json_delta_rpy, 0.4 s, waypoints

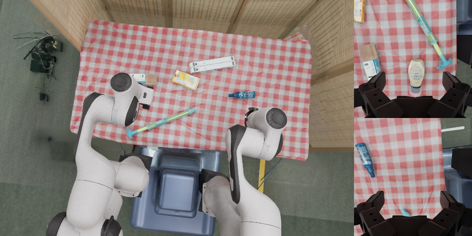R 337 -246 311, 3 1 -100, -100 1 -3, 85. L 334 254 307, 0 -2 -100, -100 -3 0, 85. Camera 164 46 1376, 13 2 -99, 22 -98 1

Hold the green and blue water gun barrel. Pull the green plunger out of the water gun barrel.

{"right": {"position": {"x": 18.2, "y": 135.9, "z": -73.4}, "rotation": {"roll": -0.4, "pitch": 0.6, "yaw": 13.9}}, "left": {"position": {"x": -59.8, "y": 2.8, "z": -83.0}, "rotation": {"roll": -0.8, "pitch": 5.8, "yaw": 12.9}}}
